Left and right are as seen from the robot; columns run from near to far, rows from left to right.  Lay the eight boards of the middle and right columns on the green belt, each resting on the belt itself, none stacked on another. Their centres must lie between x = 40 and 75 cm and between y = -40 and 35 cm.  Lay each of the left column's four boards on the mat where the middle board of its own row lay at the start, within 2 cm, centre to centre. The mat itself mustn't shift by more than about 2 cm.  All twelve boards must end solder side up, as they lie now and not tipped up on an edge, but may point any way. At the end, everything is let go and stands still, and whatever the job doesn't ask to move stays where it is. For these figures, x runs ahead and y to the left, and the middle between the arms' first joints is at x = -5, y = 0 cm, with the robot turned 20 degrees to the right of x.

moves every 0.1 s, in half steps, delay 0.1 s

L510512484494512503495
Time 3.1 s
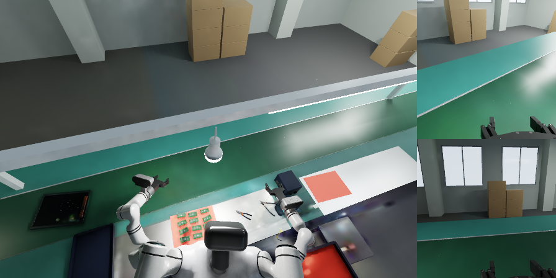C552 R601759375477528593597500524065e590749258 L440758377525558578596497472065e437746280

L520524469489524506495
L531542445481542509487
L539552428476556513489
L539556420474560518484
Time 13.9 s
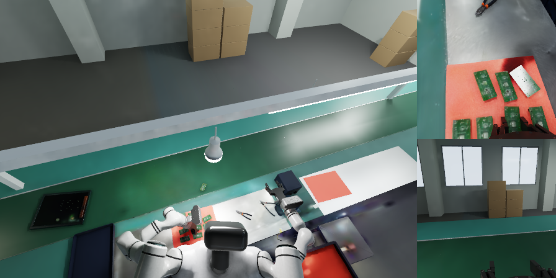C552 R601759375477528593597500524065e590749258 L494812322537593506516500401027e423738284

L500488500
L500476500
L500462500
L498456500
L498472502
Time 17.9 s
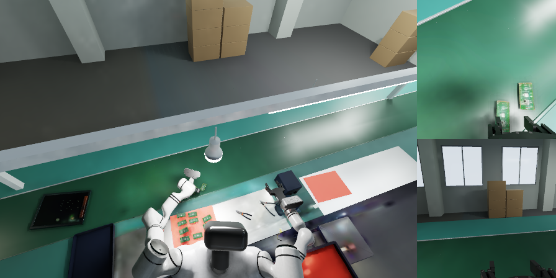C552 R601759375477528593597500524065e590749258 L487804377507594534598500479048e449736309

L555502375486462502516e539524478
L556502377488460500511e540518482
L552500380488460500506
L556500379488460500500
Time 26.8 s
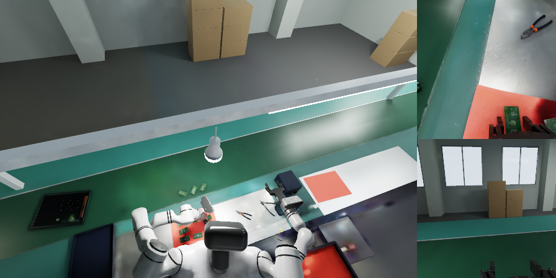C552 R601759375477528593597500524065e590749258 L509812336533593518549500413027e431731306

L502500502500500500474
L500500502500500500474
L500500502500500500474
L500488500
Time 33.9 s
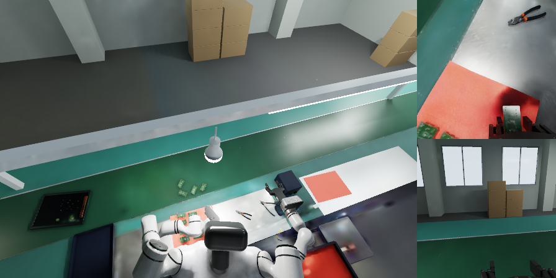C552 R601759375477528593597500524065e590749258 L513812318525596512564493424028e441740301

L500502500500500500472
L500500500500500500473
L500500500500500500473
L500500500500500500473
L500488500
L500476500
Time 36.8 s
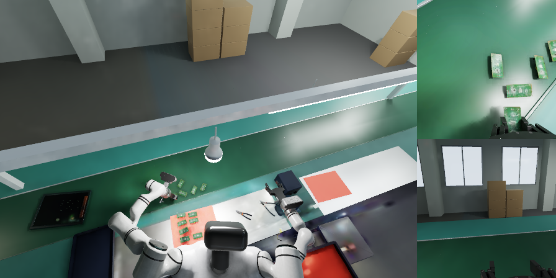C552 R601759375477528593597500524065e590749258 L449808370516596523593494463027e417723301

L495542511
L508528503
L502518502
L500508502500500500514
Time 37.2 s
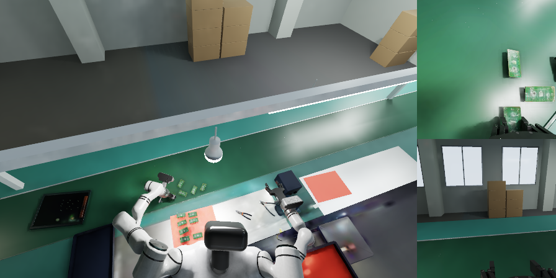C552 R601759375477528593597500524065e590749258 L448814371516596523593493465028e420725302

L500504502500500500514
L502500502502500500512
hold
hold
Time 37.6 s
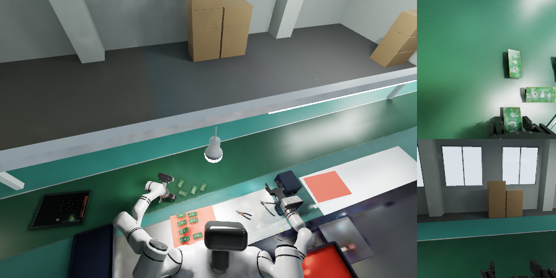C552 R601759375477528593597500524065e590749258 L449814371516596524593493465040e420725302

hold
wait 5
L498480500
L498458500
L513448488500492502507
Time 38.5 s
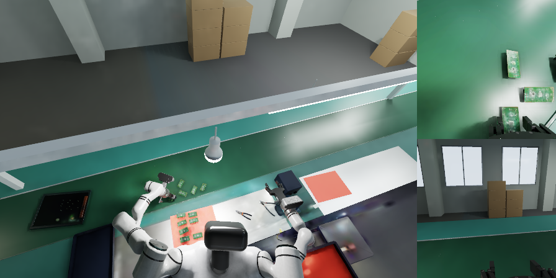C552 R601759375477528593597500524065e590749258 L449810371516596524593493465040e419725302

L531452474498484502507
L561472445499476504516
L579488427499466508513
L597500416497464506514
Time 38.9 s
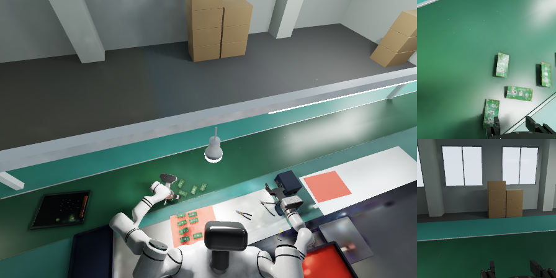C552 R601759375477528593597500524065e590749258 L462804359507596525599496489058e422728301

L596502420499464506508
L597500424499466504500e591564504
L599498424497466505500e605560504
L579500441496472503500
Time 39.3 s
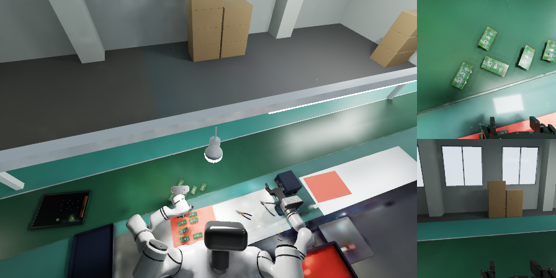C552 R601759375477528593597500524065e590749258 L477804346497597524599500515063e434736301

L563498457498484500500
L526498480500492500500
L511500492e505498507
Le495494509
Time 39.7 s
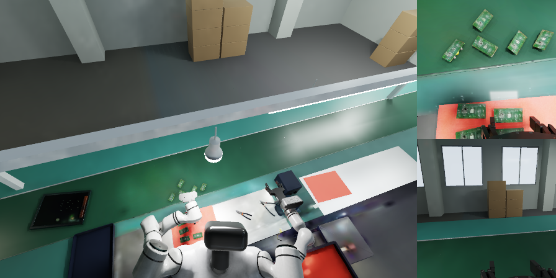C552 R601759375477528593597500524065e590749258 L485804340495597523598500522063e444740301

hold
hold
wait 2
L499510504
L499522506
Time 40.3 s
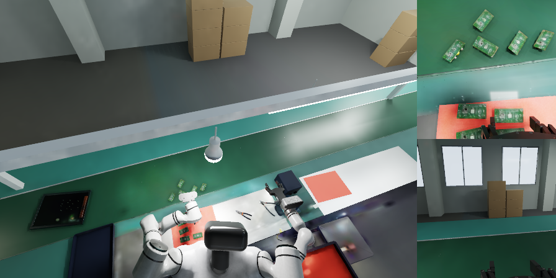C552 R601759375477528593597500524065e590749258 L485805341495597523598499521063e443740302

L497526506
L497524505e491490509
L497522505e489488512
L495518507
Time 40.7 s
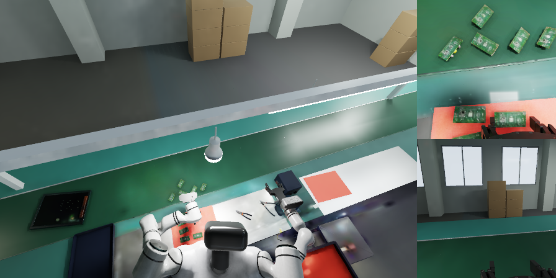C552 R601759375477528593597500524065e590749258 L485810341495597523598500521063e442739302

L497518506
L499518504
L498512502500500502460
L500504500500500502460e499494506
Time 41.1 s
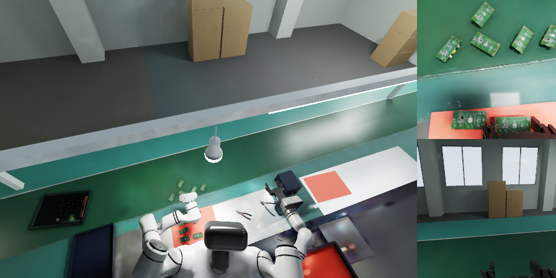C552 R601759375477528593597500524065e590749258 L485812343495597523598500522056e441739303

L500502500500500500460e497494506
L500502500500500500460
L500502500500500500460
L500490500
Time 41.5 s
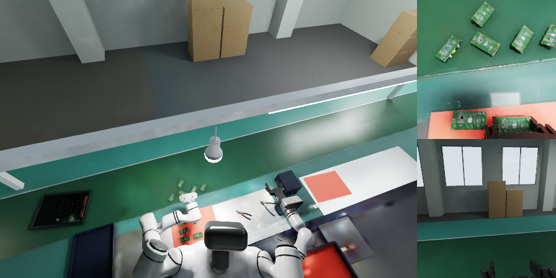C552 R601759375477528593597500524065e590749258 L485812342494597524598500522056e441738304

L500478500
L500462500
L500454500
L500472500
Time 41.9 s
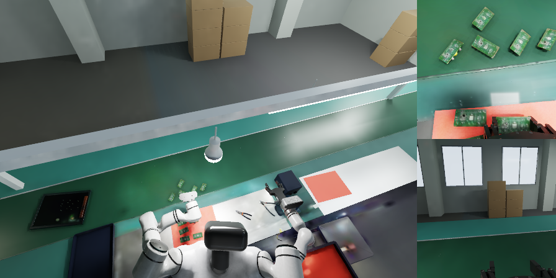C552 R601759375477528593597500524065e590749258 L485806342495597524598500522056e441737305

L500492500
L498500498
hold
L477498507500506500490
L454498516500514500490
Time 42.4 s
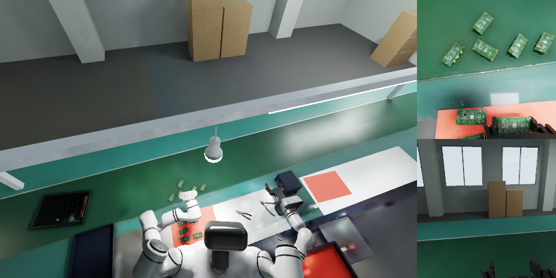C552 R601759375477528593597500524065e590749258 L482805343496597524598500517056e436734305

L410496537500522500490
L383494546500530500490
L360492554502530502490
L357494550500530502490
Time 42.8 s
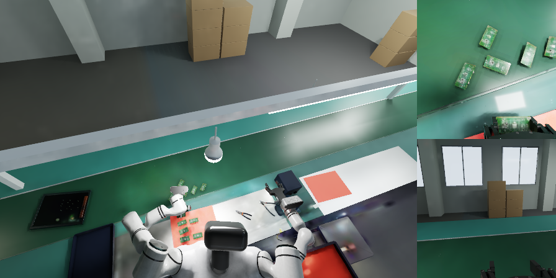C552 R601759375477528593597500524065e590749258 L464804351501597524600500496056e422727301

L356496550500530502490e428444461
L360494552500530500490e449452469
L377520543500528498490
L393540541500526498490
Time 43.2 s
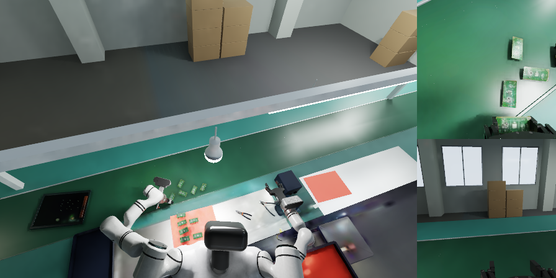C552 R601759375477528593597500524065e590749258 L437805361507597523595501470056e411719295

L442550520500514498490
L486542512
L510532503
L502520500
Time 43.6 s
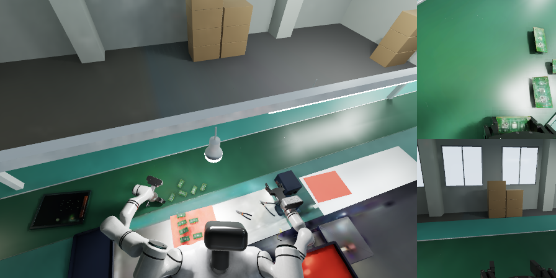C552 R601759375477528593597500524065e590749258 L429814364509597522593500464056e411719296

L503508504500500500514
L500504502500500500509
L500500502500500502508
hold
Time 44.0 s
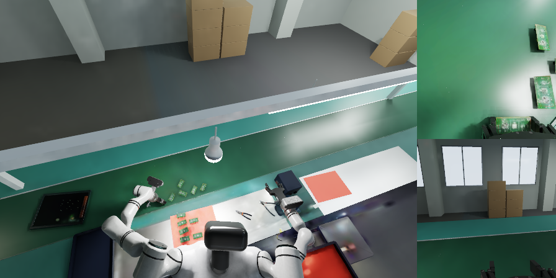C552 R601759375477528593597500524065e590749258 L429815364508597522594500465063e412720296

hold
hold
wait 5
L498492500
L498484500
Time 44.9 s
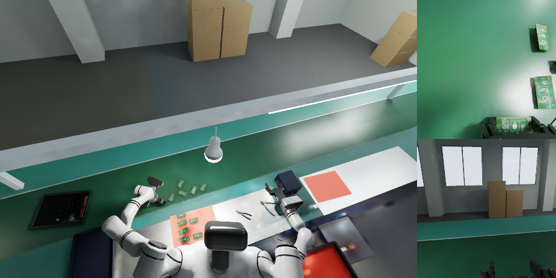C552 R601759375477528593597500524065e590749258 L430814364508597522593500464063e412719296

L496474503
L496468501
L517460490502510498496
L537454477504520497500
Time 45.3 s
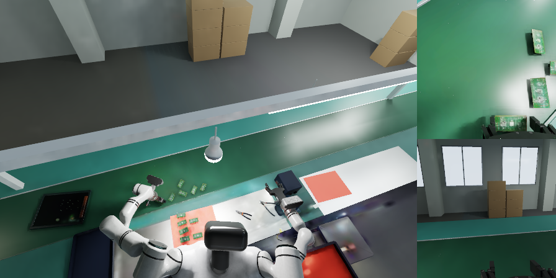C552 R601759375477528593597500524065e590749258 L433807363510597523591500459062e409717294

L571470456506536497487
L593486441506548497489
L606498431505552495483
L606500435505552495488
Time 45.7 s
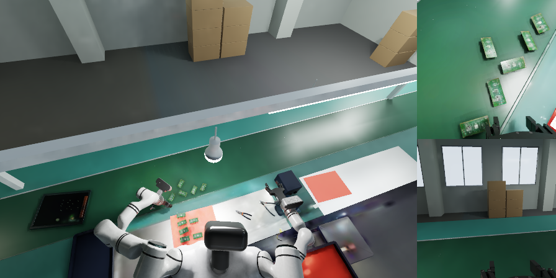C552 R601759375477528593597500524065e590749258 L452804351520595522572500431044e408718290

L608504435505552493493e511528488
L610502436505554493500e518532496
L608502435503550494500
L609500439503550494500
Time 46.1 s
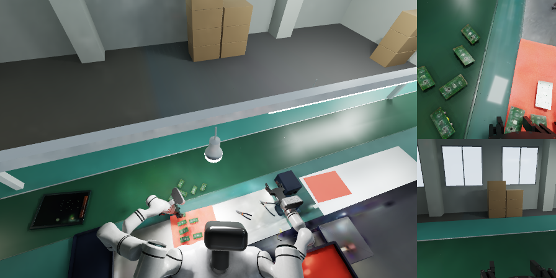C552 R601759375477528593597500524065e590749258 L472804339531594516545500411040e410721289

L583500454503540494500
L560500467501528496500
L528500486500512498500
L512498496
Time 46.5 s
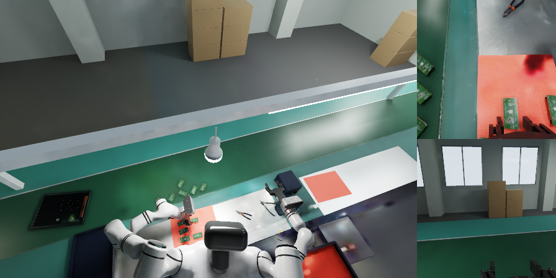C552 R601759375477528593597500524065e590749258 L485804332536593510525500403040e413724292

hold
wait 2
L502512502
L506524501
L510524501
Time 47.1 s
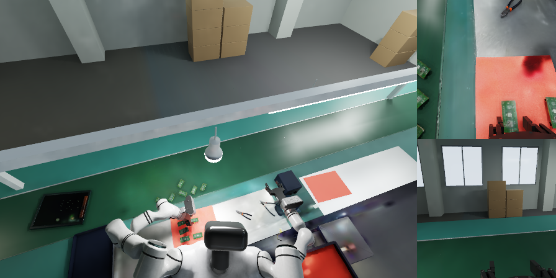C552 R601759375477528593597500524065e590749258 L485807333536593509525500403040e414726293

L510522501
L510520503
L510520501
L508516501
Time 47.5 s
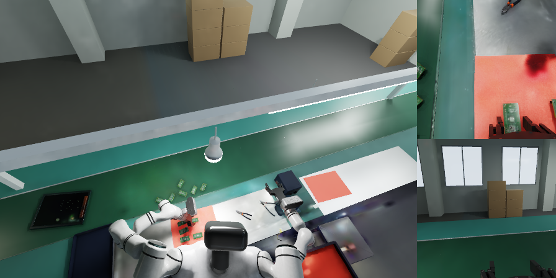C552 R601759375477528593597500524065e590749258 L487810333536593509526500403040e416728293

L508516503
L504510501500500500460
L504504499500500500460
L502500500500500500473
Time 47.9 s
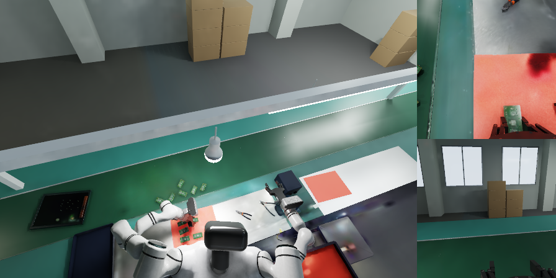C552 R601759375477528593597500524065e590749258 L488812333536593509526500403027e417729293

L502500500500500500474
L502500500500500500474
L500500500500500500474
L500488500
L500476500
L500462502
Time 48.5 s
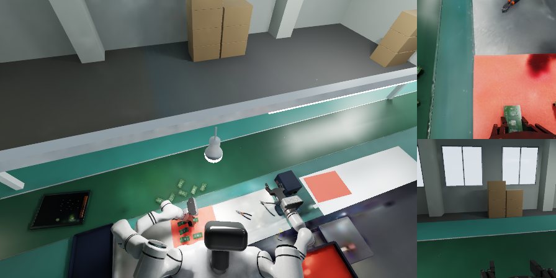C552 R601759375477528593597500524065e590749258 L488810333536593509526500403027e417728293

L500456500
L500472502
L498490502
hold
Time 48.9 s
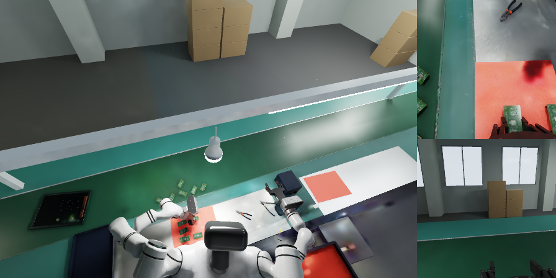C552 R601759375477528593597500524065e590749258 L488805333536593509526500403027e416726295

hold
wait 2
L484498518500492500490
L471498536500482500490
L443498568502466500490
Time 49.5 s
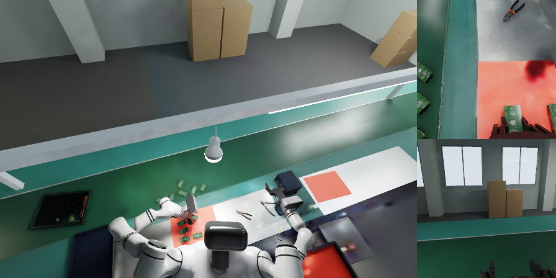C552 R601759375477528593597500524065e590749258 L484804339535593513534500406027e415725295

L425498589500456500490
L411498603500450500490
L414496605500450500490
L414494607500450500490
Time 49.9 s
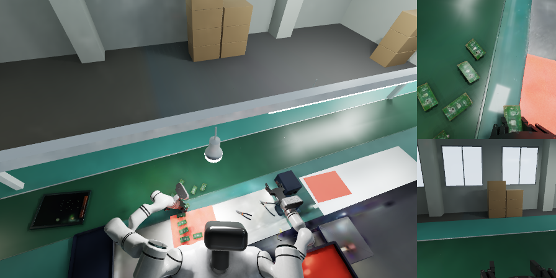C552 R601759375477528593597500524065e590749258 L468804356529593523561500421027e414723296

L414492607502452500490e518502526
L416494607502450500490e525502533
L417500602500450500490
L430522594500456500490
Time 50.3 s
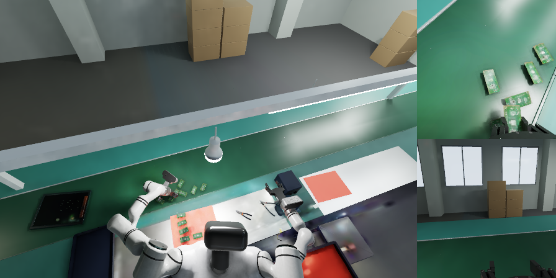C552 R601759375477528593597500524065e590749258 L448804381518593533588500452027e419723303

L443544583502458500490
L475552542500476498490
L500542516
L506530503
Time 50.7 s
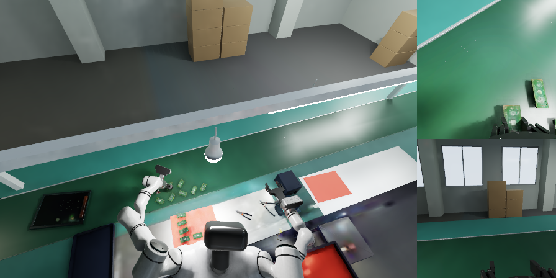C552 R601759375477528593597500524065e590749258 L442813388513593535594500465027e425724308

L504518499
L504508501500500500515
L502504500500500500515
L500502500500500500513
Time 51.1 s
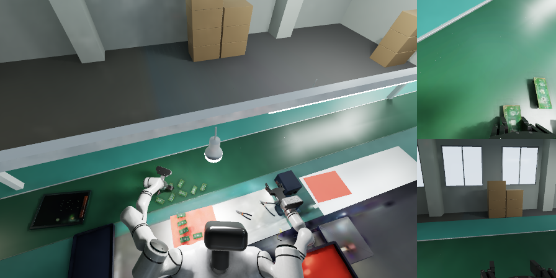C552 R601759375477528593597500524065e590749258 L442814389513593535594500465038e426725309

hold
hold
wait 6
L500480500
L498458500
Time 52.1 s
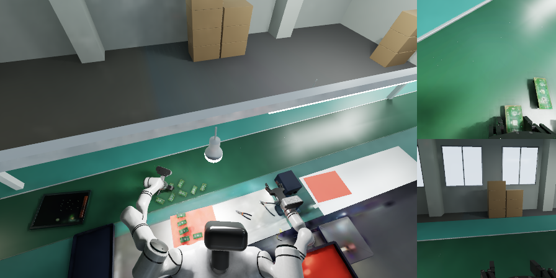C552 R601759375477528593597500524065e590749258 L443813388514593535594499465040e425724308

L513446476502512502500
L527448448500522502500
L549474404498532502500
L562490380500540502500
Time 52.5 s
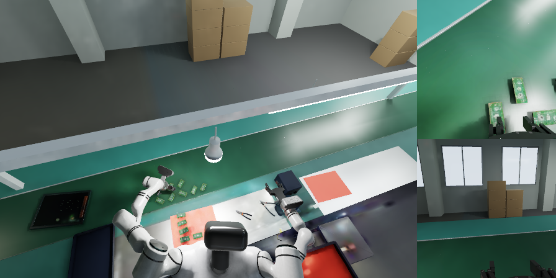C552 R601759375477528593597500524065e590749258 L452803376520592533585500448040e418723300

L570504365498544500500
L567504370498542502500
L573504371498542502500e492524439
L575504371498544500500e500528441
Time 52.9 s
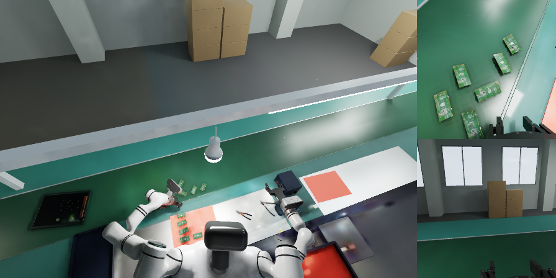C552 R601759375477528593597500524065e590749258 L466803353527593526568501426040e413726289

L577504370498544500500
L577502372500542500500
L578500374500542500500
L576500376500542500500
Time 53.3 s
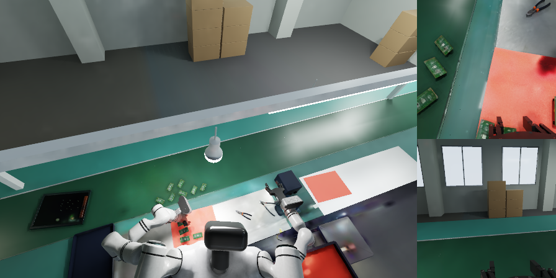C552 R601759375477528593597500524065e590749258 L482804326534593515541500409040e414730281

L562500405500534500500
L545500431500526500500
L522500467502512500500e513514488
L509498489e506510487
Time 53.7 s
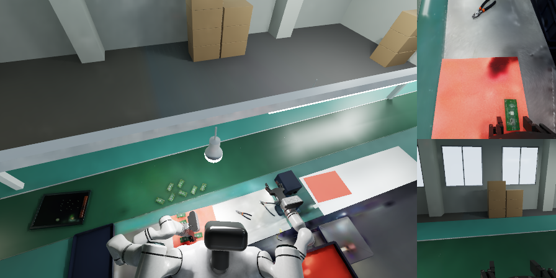C552 R601759375477528593597500524065e590749258 L492804311537593509524500403040e416733278

hold
hold
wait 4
L504510501
L508522503
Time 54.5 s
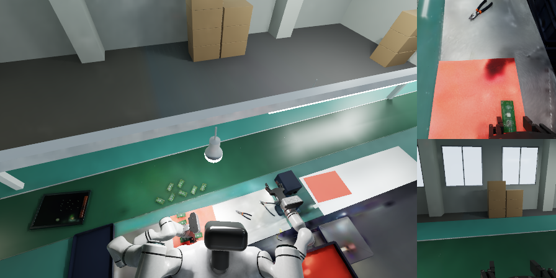C552 R601759375477528593597500524065e590749258 L492805311537593509524501403040e417735277

L510526503
L510522503
L508520503
L508520501
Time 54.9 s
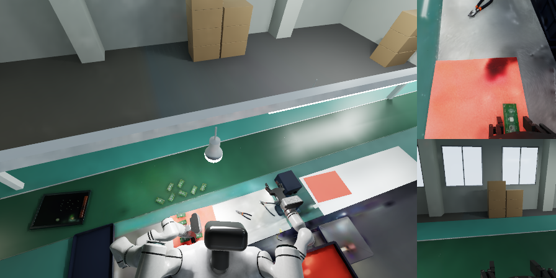C552 R601759375477528593597500524065e590749258 L494810312536593509524500403040e419737276

L508518501
L508518501
L504510501500500500460
L500504500500500500460
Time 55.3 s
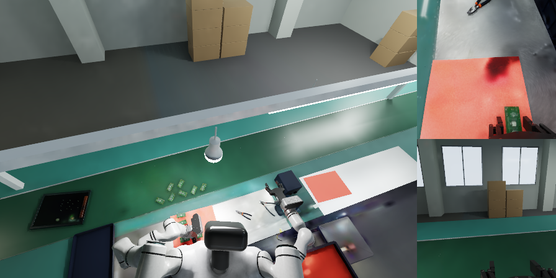C552 R601759375477528593597500524065e590749258 L495812312536593509524500403028e421738276

L500502500500500500472
L500502500498500500474
L498502498498500500474
L498502498500500500474
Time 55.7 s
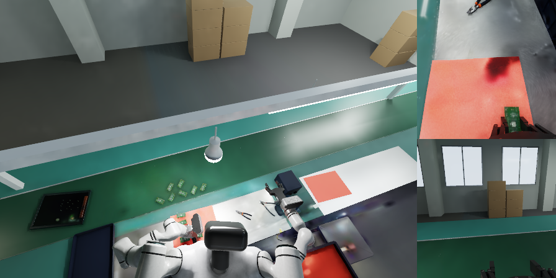C552 R601759375477528593597500524065e590749258 L495812312537593509524500403027e421738276

L498490498
L498478498
L500462502
L500454502
